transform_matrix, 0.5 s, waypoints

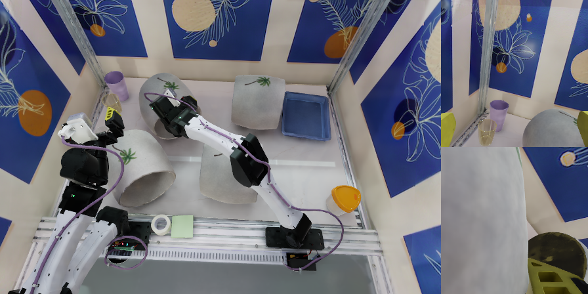R 463 91 192, 90 -18 -39, 23 -57 79, 11. L 246 330 373, 95 25 16, 23 -96 17, 93. Camera -180 -42 930, 51 1 -86, 3 -100 1
right matrix: 0.365 0.227 0.903 0.463 0.803 -0.567 -0.182 0.091 0.471 0.792 -0.389 0.192; gripper: 0.011
left matrix: -0.196 0.228 0.954 0.246 0.123 -0.959 0.255 0.330 0.973 0.168 0.159 0.373; gripper: 0.093

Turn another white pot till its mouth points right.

right matrix: 0.046 0.350 0.936 0.498 0.905 -0.411 0.109 0.088 0.423 0.842 -0.335 0.201; gripper: 0.000
left matrix: -0.196 0.228 0.954 0.246 0.124 -0.959 0.255 0.330 0.973 0.168 0.160 0.373
